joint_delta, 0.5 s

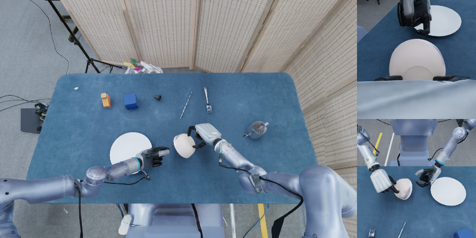R joints 61 -81 -2 -85 -54 43 13, 425 -77 96, -31 71 -63, 92 39 -1, 46, tips -16 96 113, -31 136 133, -29 79 78, -42 81 65, -57 77 56. L joints -50 -85 -21 -94 -9 15 -34, 377 29 111, 45 -88 16, 42 5 -91, 31, tips 12 91 115, 30 119 143, 31 72 91, 42 74 73, 59 72 65. Camera 226 -25 849, 38 2 -93, 3 -100 -1

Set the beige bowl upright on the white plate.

R449430521681255483830454t500500500i500499500 L500500500500500500500505t500500499i500500500
